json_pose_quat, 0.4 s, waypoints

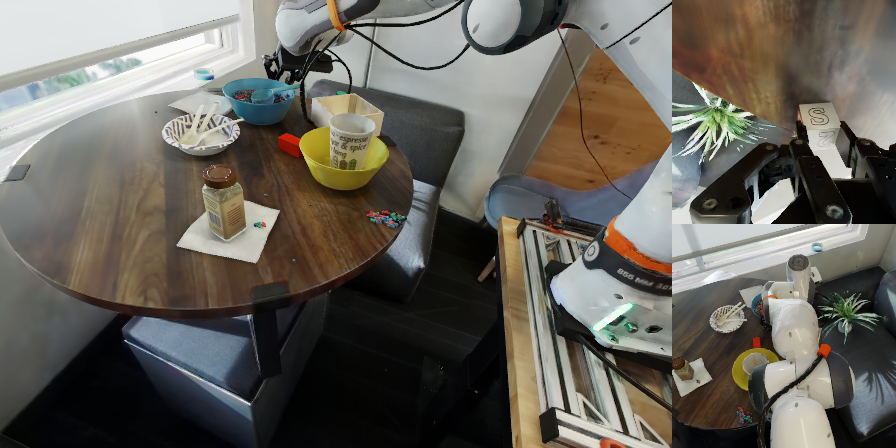R 815 -358 31, 37 -25 -89, 71 70 11, 30. Camera 365 513 371, 19 -73 -66, -93 -34 11
{"arm": {"position": [0.815, -0.358, 0.031], "rotation": [0.227, 0.388, 0.892, -0.039], "gripper": 0.030}}

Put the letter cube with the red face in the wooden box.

{"arm": {"position": [0.812, -0.358, 0.056], "rotation": [0.225, 0.388, 0.893, -0.039], "gripper": 0.000}}
